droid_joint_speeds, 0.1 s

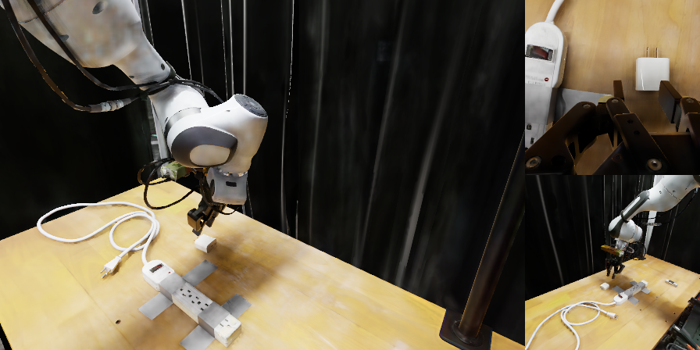R joints -9 46 8 -97 26 133 59, 643 61 97, -8 42 -90, 99 16 -2, 39. Camera 277 -422 515, 71 56 -43, 62 -78 -1

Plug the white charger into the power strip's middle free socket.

[-0.17, 0.22, 0.14, 0.24, 0.13, -0.20, -0.11, 0.18]
